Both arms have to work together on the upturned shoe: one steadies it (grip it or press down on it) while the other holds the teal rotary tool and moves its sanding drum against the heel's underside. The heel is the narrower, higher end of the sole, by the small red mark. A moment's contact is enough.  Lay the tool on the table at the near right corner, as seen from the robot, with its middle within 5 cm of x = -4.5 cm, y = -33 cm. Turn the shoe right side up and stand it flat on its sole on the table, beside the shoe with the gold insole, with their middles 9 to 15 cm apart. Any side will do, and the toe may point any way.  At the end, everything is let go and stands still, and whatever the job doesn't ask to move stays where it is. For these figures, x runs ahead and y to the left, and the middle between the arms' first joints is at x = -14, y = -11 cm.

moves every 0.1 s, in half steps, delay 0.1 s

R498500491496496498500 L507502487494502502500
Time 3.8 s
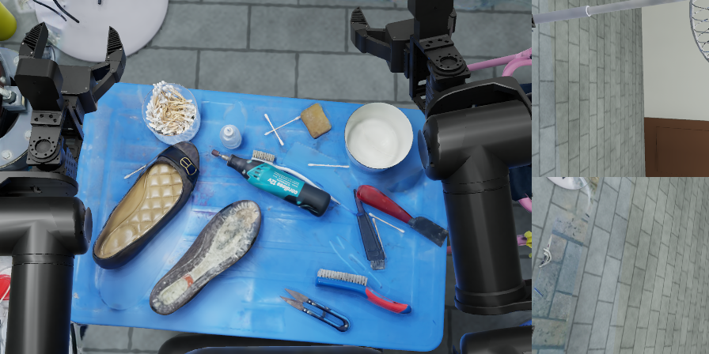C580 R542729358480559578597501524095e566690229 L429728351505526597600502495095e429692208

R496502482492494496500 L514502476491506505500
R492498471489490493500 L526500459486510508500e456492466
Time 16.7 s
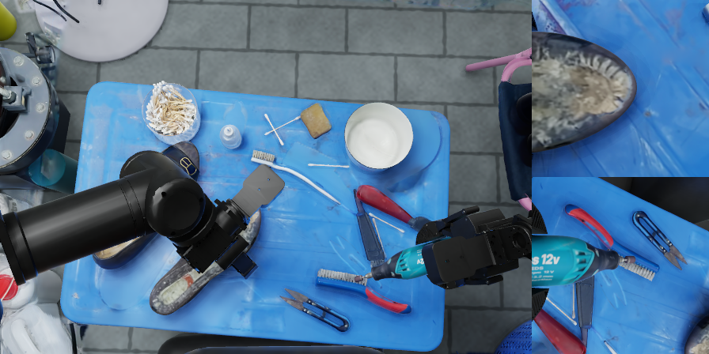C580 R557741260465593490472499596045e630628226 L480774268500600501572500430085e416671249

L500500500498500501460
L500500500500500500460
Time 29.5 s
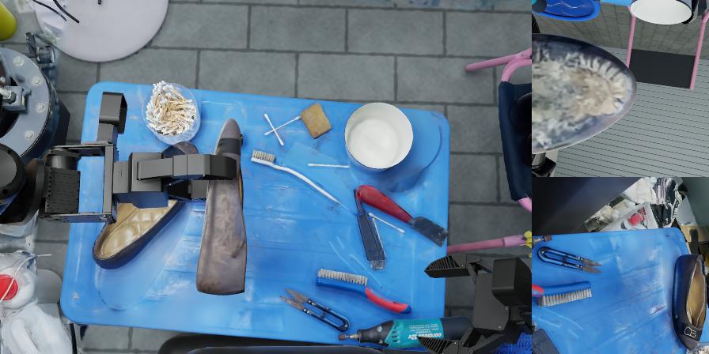C580 R547737244421561500522529593095e631628219 L491713286600505504504401514079e392667230

R462462527475516507500 L505472513498498468490
R467466523485510507500 L506480511500498477490
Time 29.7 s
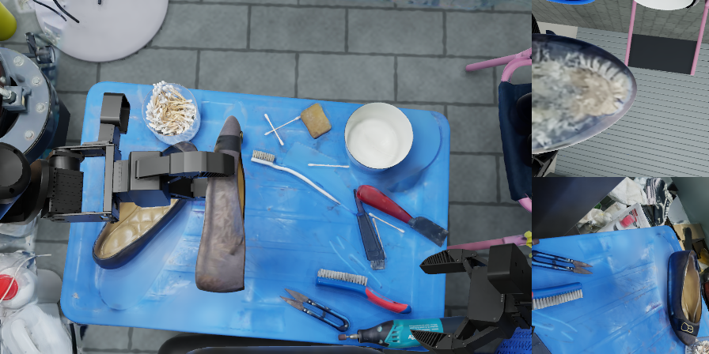C580 R544734246420559499526537589095e631627219 L492710287600495504494401514079e394669231

R469468522484510505500 L504484512498498478490
R462462527474516505500 L505474513498496468490
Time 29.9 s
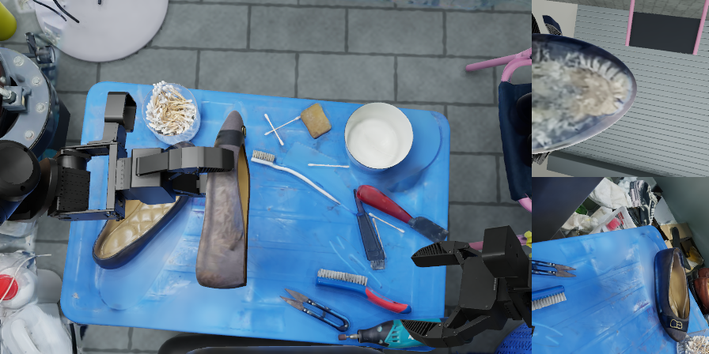C580 R541731248418557499529543586095e631626220 L492708288599486505486402514079e397670232

R467466523484510505500 L507482509498498478490
R467466523484510505500 L505492506499500486490
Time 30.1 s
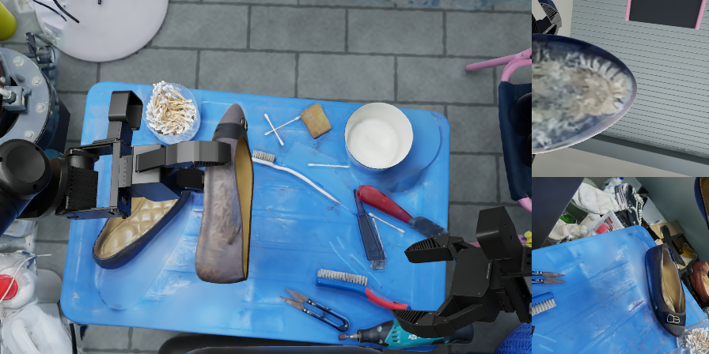C580 R537727251417556499532550580095e631626220 L493705290597476506475404514079e400672234

R460460526474516505500 L501486507499500483490
R467466523484510505500 L505490504499500488490
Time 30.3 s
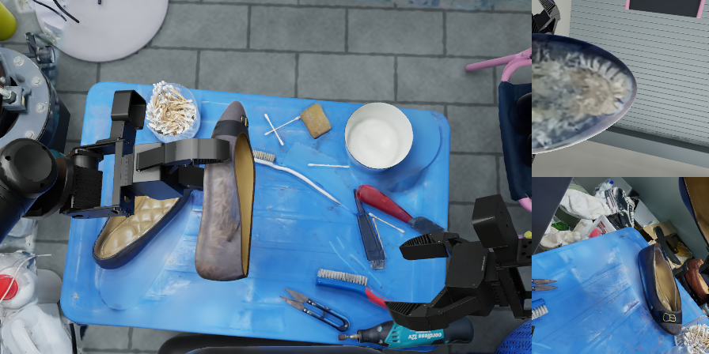C580 R534724253416554498536557574095e631626221 L493703291595470506470406514079e402673235

R466466521484510505500
R460462526475516507500 L500500500499500498490
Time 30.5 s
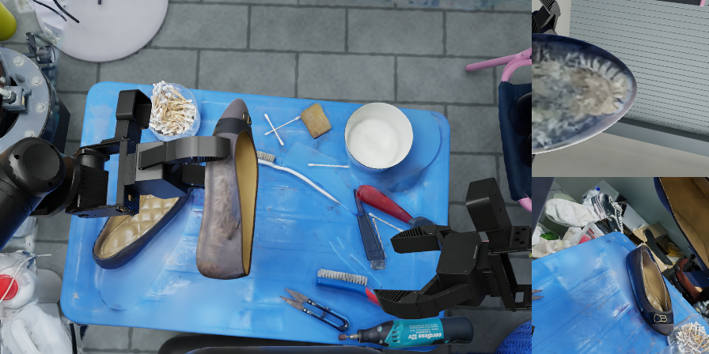C580 R531721255415553498537563568095e631626222 L493702291594467507467407515079e403673236

R466466524485510507500
R470470523485510504500
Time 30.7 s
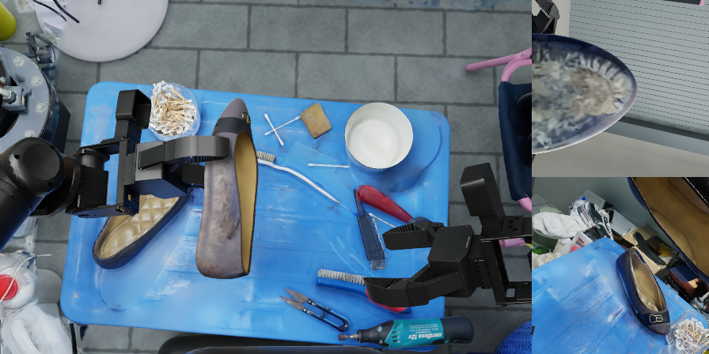C580 R527717258414550499539569561095e631626223 L493702291594467507466407515079e403673236

R461462528475514504500
R466466521484510505500
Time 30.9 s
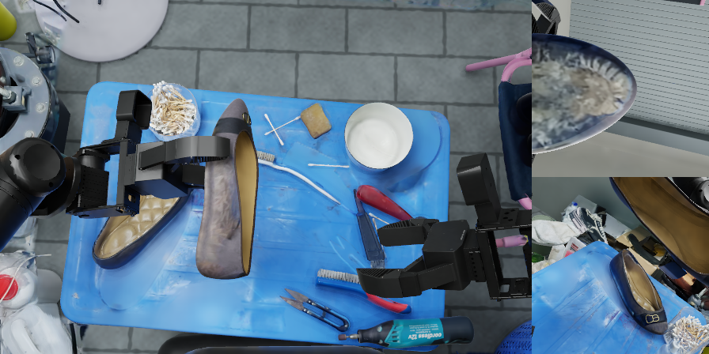C580 R524714260413549499541574553095e630627224 L493702291594467507466407515079e403673236

R467468523484510505500
R461462528475516507500
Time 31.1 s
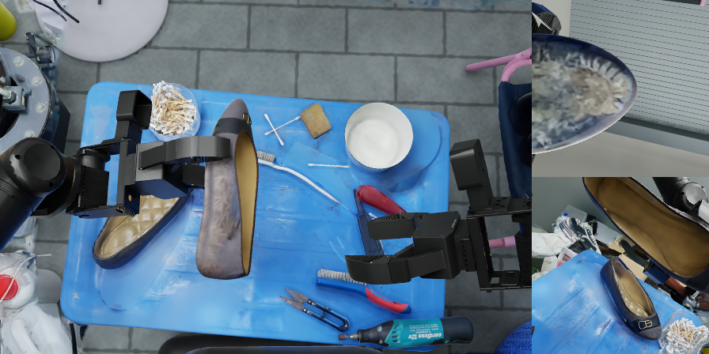C580 R520710262412548499542578547095e630628226 L493702291594467507466407515079e403673236

R468468525484510505500
R472472522484510505500
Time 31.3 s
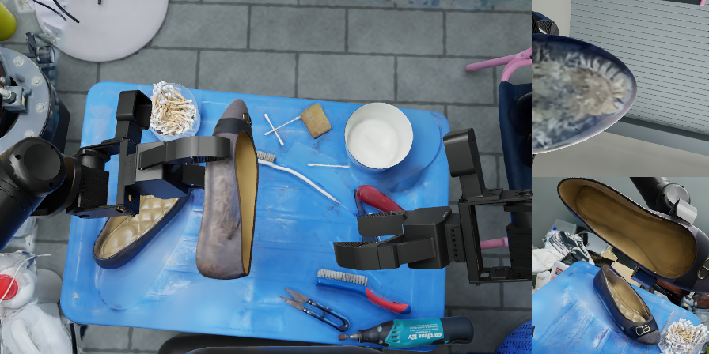C580 R516706265411545500542583538095e629630228 L493703291594467507466407515079e403673236

R462464530477516506500
R471472525484510502500
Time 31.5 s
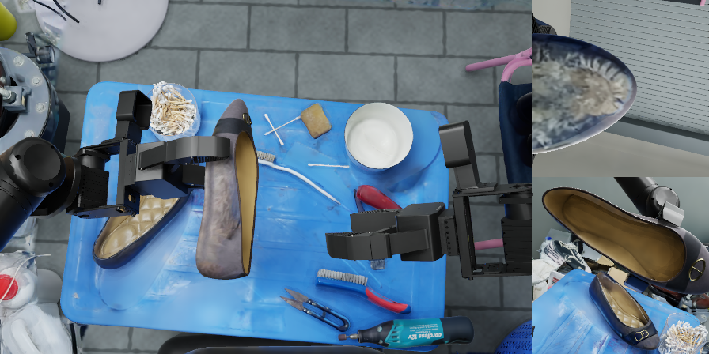C580 R513703267410544501542586529095e629631229 L493703291594467507466407515079e403673236

R469476522482510504500
R457474526472518507500
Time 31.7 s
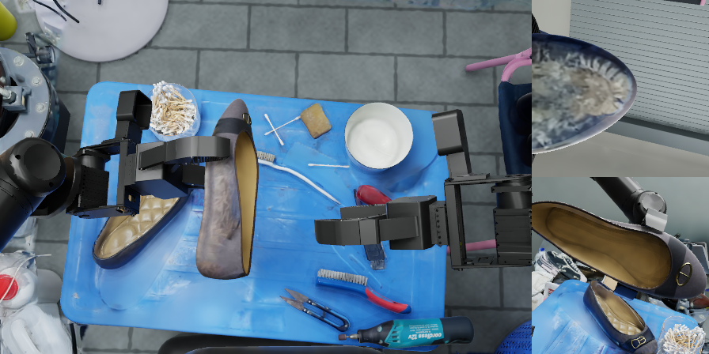C580 R510700269410543502542588522095e628632231 L493702291594467507466407515079e403673236

R444486523471520508500
R444502519471518508500
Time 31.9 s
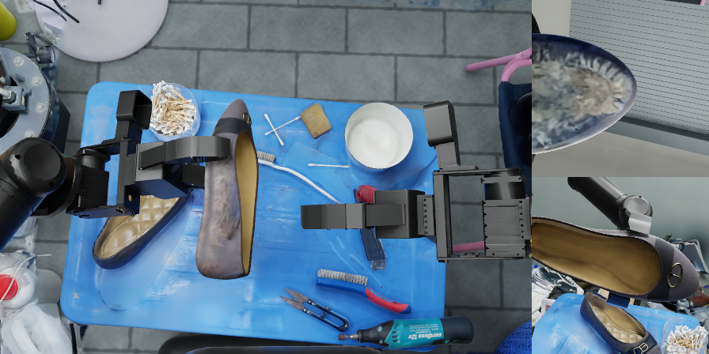C580 R505697272409540504540591510095e626635233 L493702291594467507466407515079e403673236

R441518508472516507500
R441528506474516505500e470564513
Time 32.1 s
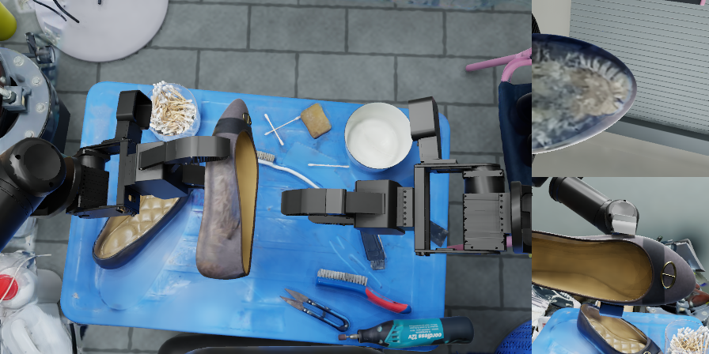C580 R498697274408538506538592498095e624640236 L493702291594467507466407515079e403673236

R444530500482510504500e469562509
R453524501490506503500
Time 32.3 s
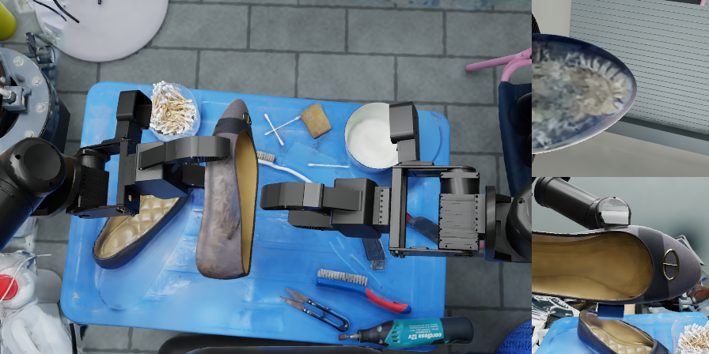C580 R492700274407537507536592488095e621645238 L493702291594467507466407515079e403673236

R462518504496504501500
R481514502
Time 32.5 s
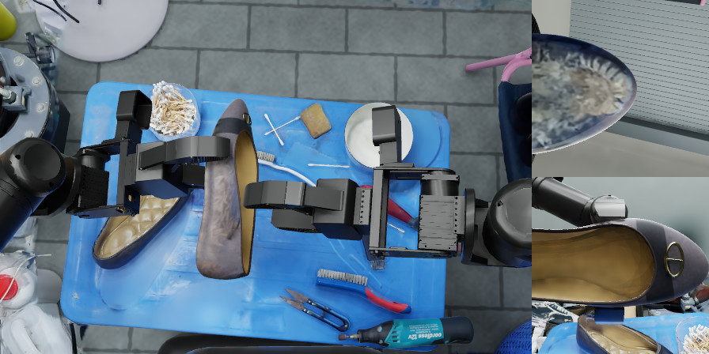C580 R488701275407536508535593485095e618650239 L493702291594467507466407515079e403673236

R484514499
R484514502
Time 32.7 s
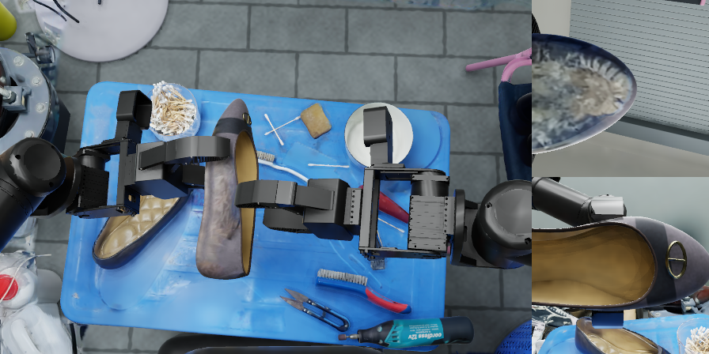C580 R486702275407536508535593485095e617652240 L493702291594467507466407515079e403673236

R482512499
R486514501
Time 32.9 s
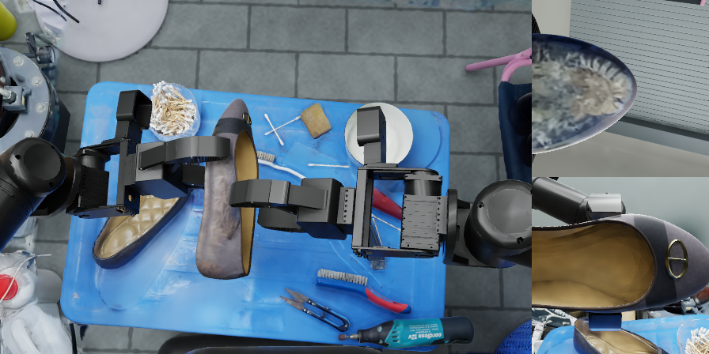C580 R484703275407536508535593485095e616653240 L493702291594467507466407515079e403673236

R487514500
R487512500
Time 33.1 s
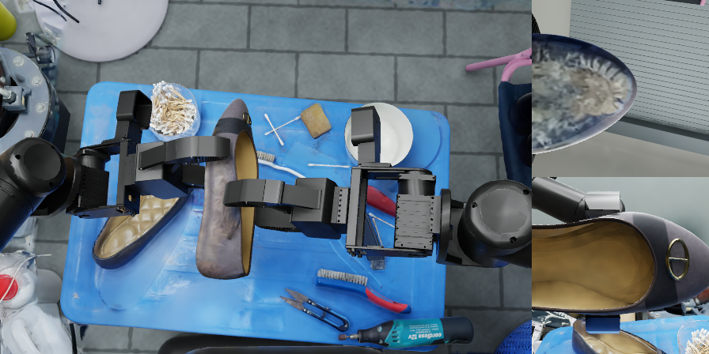C580 R482704275407536508535593485095e615655241 L493702291594467507466407515079e403673236

R487512500
R489510499
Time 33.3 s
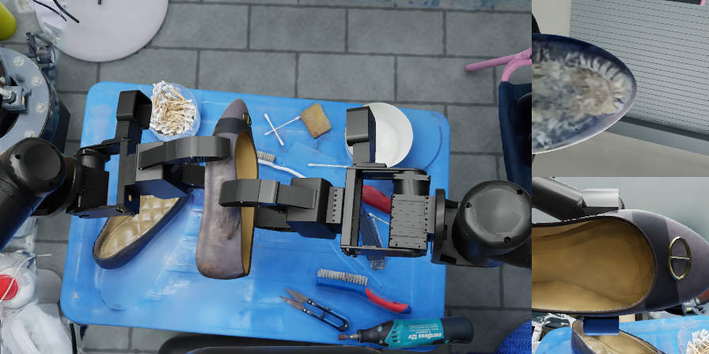C580 R481704275407536508535593485095e614656242 L493702291594467507466407515079e403673236

R496510498
R499508498
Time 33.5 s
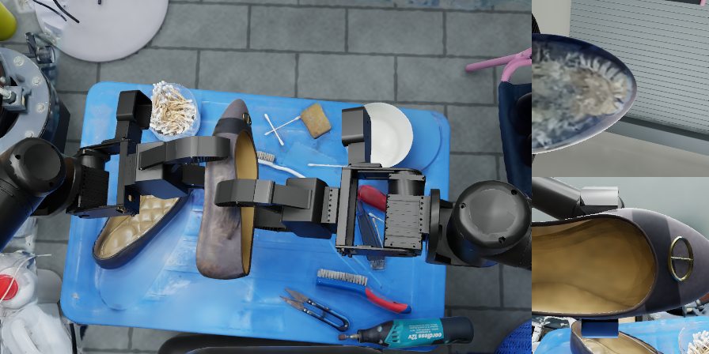C580 R480704275407536508535593485095e613657242 L493702291594467507466407515079e403673236

R502508499
R502506499
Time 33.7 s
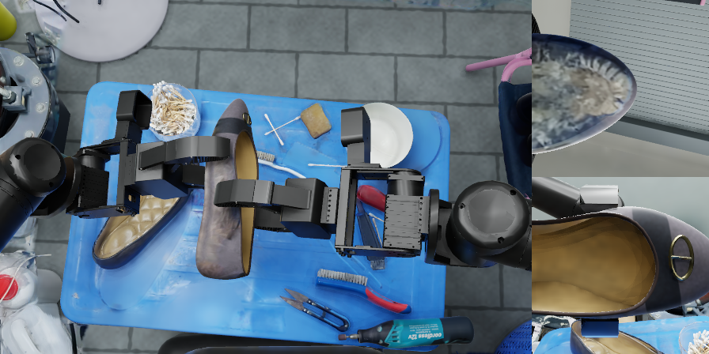C580 R480705275407536508535593485095e613657242 L493702291594467507466407515079e403673236

R502506499
R502506499
R502504499
hold
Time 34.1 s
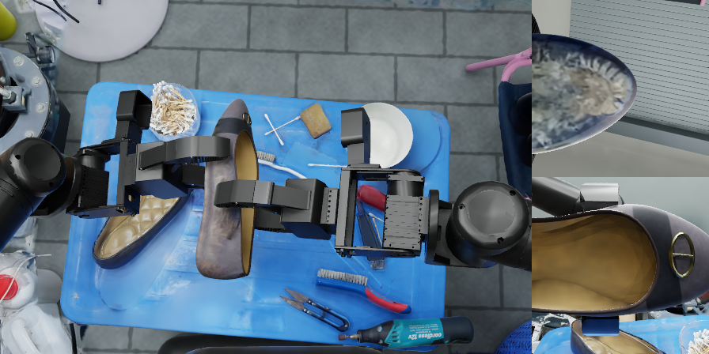C580 R480705275407536508535592485095e613657242 L493702291594467507466407515079e403673236

hold
hold
R500500500498500501460
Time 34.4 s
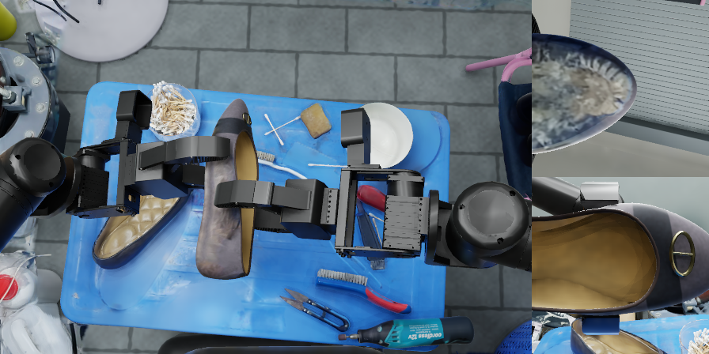C580 R480705275407536508535592485095e613657242 L493702291594467507466407515079e403673236

R501500502498500501460
R500500500500500500460
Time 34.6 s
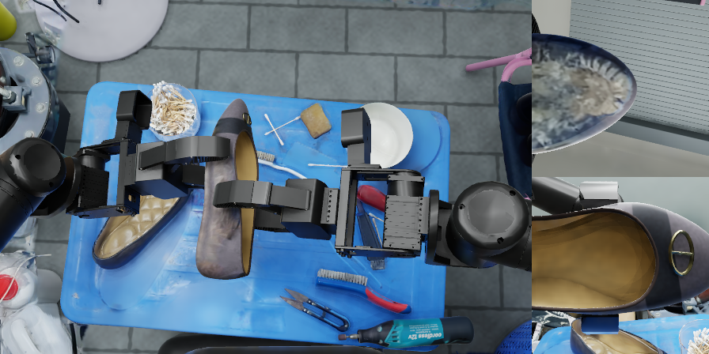C580 R480705275407536508535592484083e613657242 L493702291594467507466407515079e403673236

R500498500500500500460
R500500500500500500460
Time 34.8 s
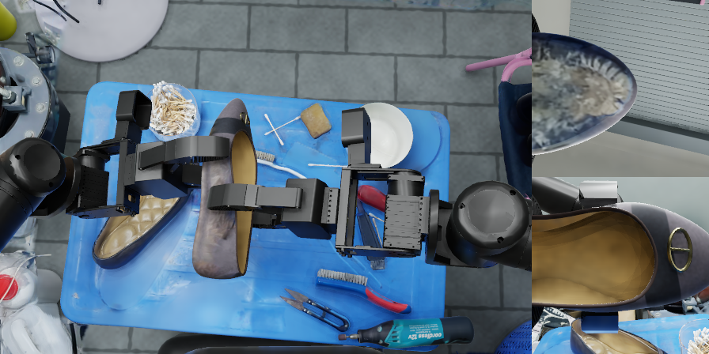C580 R480706275407536508535592484060e613657242 L493702291594466507466407515078e403673236

R500498500500500500460 L501500502500500500460
R500498500500500500460 L501500502500500500460
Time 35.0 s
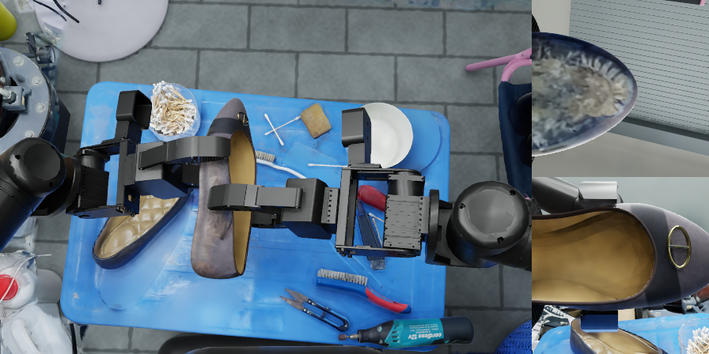C580 R480706275407537508535592484059e613657242 L493703291594466507466407515077e403673236

R500498500500500500460 L502500499502500499460
L500500500
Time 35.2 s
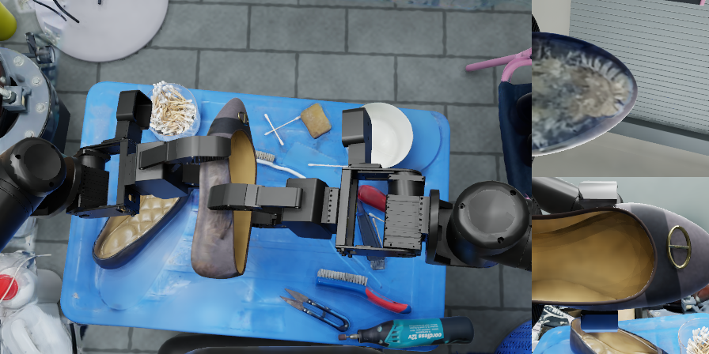C580 R480706276407537508535592484059e613657242 L493703291594466507466407515077e403673236

hold
hold
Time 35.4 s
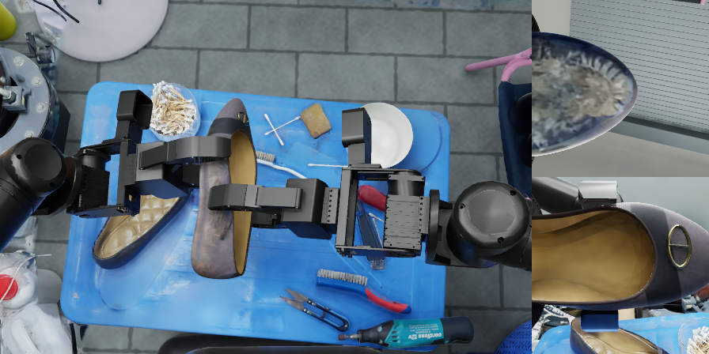C580 R480706275407537508535592484059e613657242 L493702291594466507466407515077e404673236

hold
L494502499500500500518
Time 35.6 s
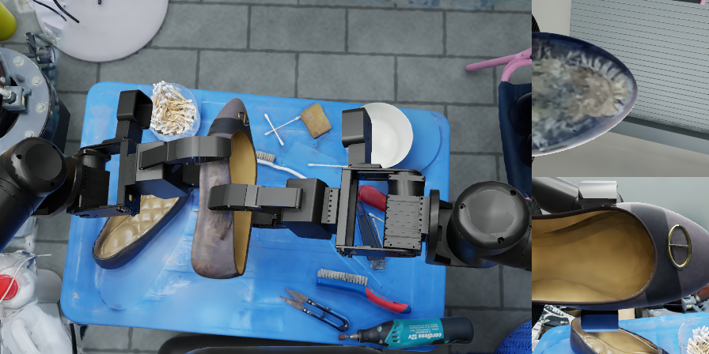C580 R480706275407537508535592484059e613657242 L493703291594466507466407515077e404673236

L489504499500500500518
R500500500 L472510499500498500516
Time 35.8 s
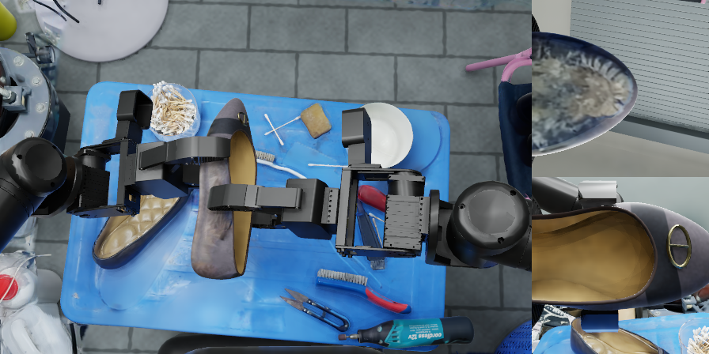C580 R480706275407537508535592484059e613657242 L493702291594466506465407515082e403673236

R503502500499500498490 L455520497500500503509
R507508499497504490490 L440524498
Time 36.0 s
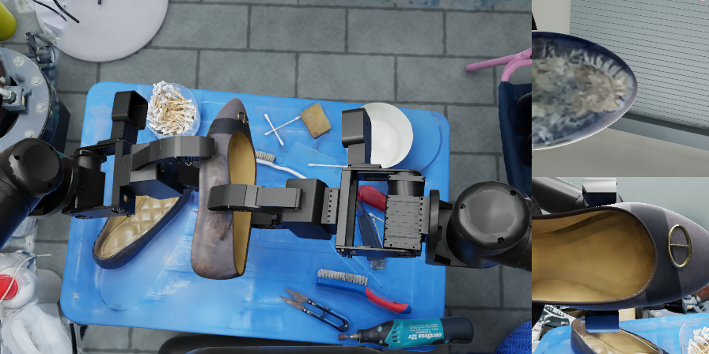C580 R480706275407537508535592484059e613657242 L490703291593465507464408514094e403673236

R510514500495506484490 L433520499499500506500
R505522494493508478490 L430514504499498511500
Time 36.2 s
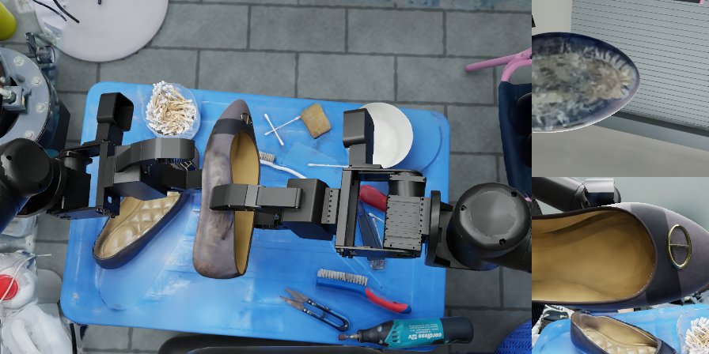C580 R481707275409541509539590482059e613657242 L484705291594466506465407514095e401671236

R503534490492510471490 L428506508498500514500
R490538477491510469490 L427498514498500517500
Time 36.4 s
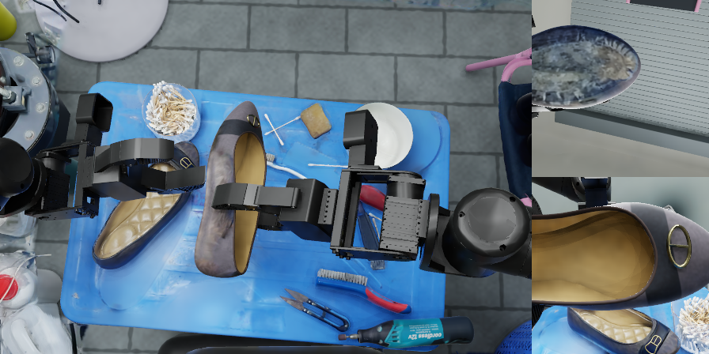C580 R482710276414550511547585478059e613657242 L477706291595469507468406515095e398669236

R481544472490510467490 L428494515499500518500
R473548468488510469490 L427492517499500518500
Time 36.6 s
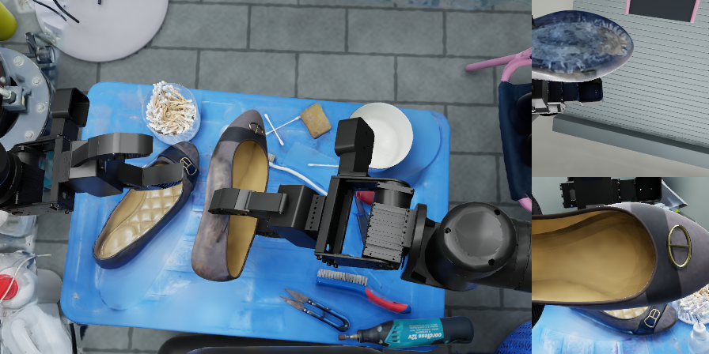C580 R482715274422561513557578473059e610660242 L470705292596475507474405516095e395666236

R471548469488510469490 L428490515499500518500
R473550468490510467490 L428490515498500520500
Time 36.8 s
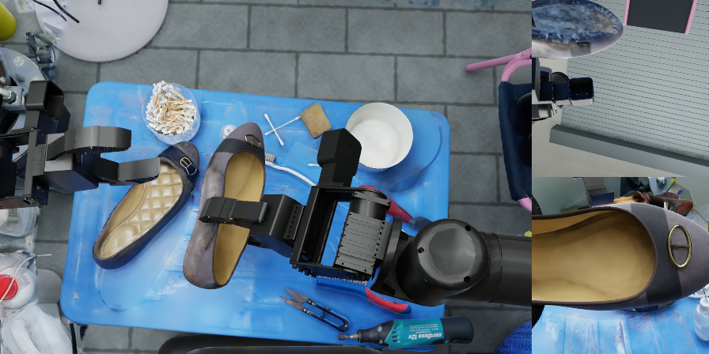C580 R479720271430571513564569468059e604665244 L463704294598480507480403516095e392662237

R474550470490510467490 L428492515499500521500
R474554470490512467490e413558499 L427492517500498520500
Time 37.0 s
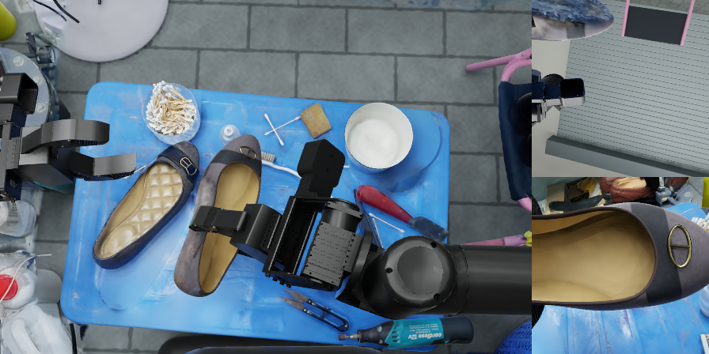C580 R477725268440579513571560463059e596671245 L456703295599487507486402517095e389658237

R473554472490512467490e406554497 L427490517499498518500
R475556468489512466490 L433492514498500517500
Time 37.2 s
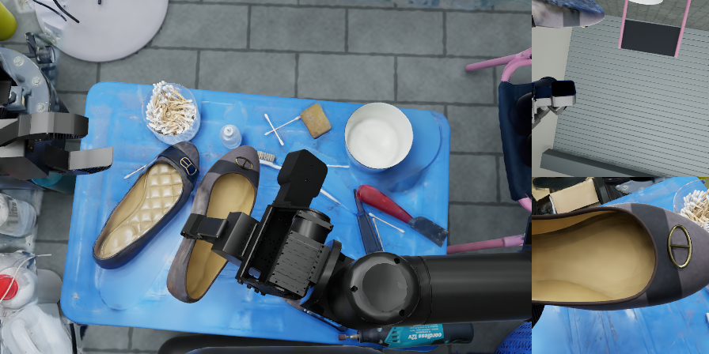C580 R474730266451586512576549458059e587676246 L449702297600494507493402517095e387655238

R478556474491512466490 L438492515499500516500
R476556473490512467490 L455496510499500511500
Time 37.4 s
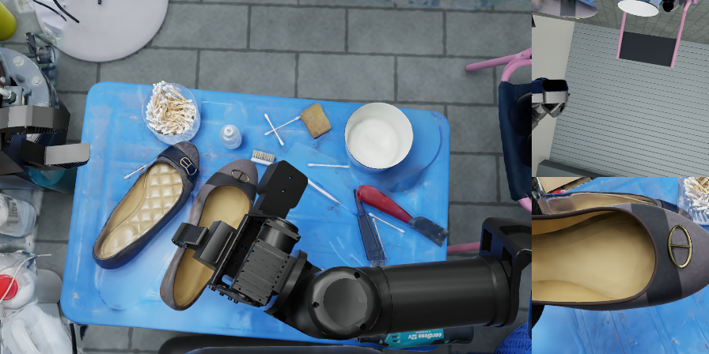C580 R472736263462592511579538452059e577681246 L443701298600499507498401517095e386652239

R476556476490512465490 L469496506499498508500
R480556480491510466490 L486500501
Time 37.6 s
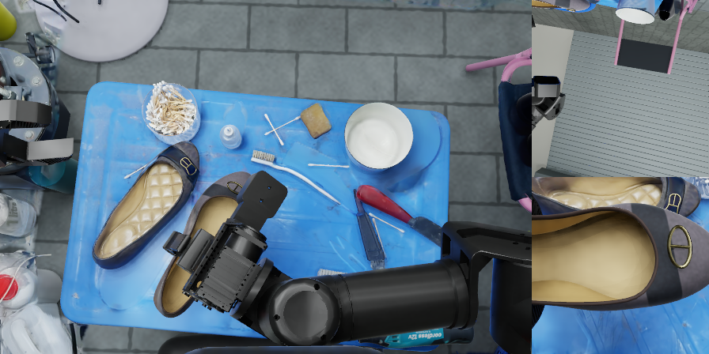C580 R470741259474596508581526448059e567683246 L439700299600502507501401517095e385650240

R481556482492508471490e411498509 L492502499
R490562490496508478490e437496506
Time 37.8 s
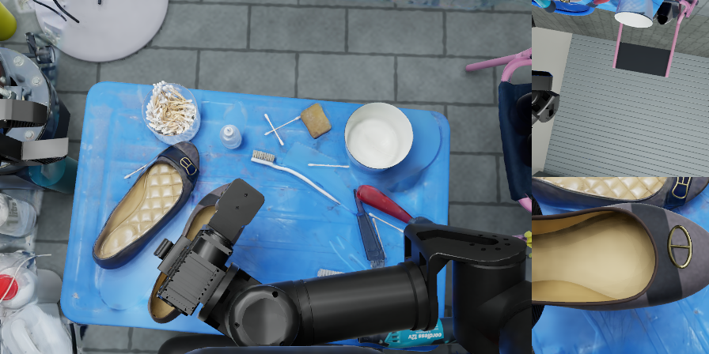C580 R467747257485599505582515444059e558684246 L438700300600504508502402517095e385650239

R494564495499504486490
R503564500498502491490
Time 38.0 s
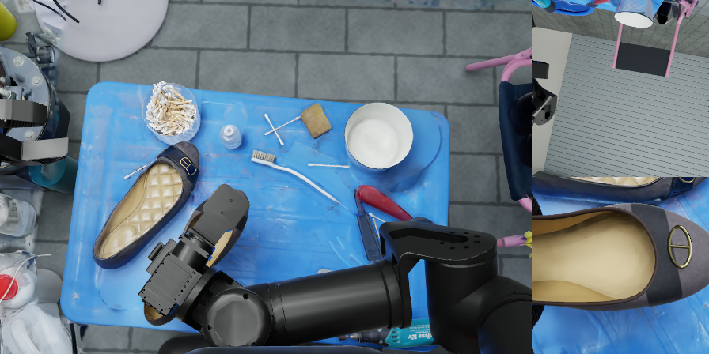C580 R466752256491600504581509442059e551684246 L438700300600504508502402517095e385650239

R503554498 Le498488507
R504544499 Le498486507
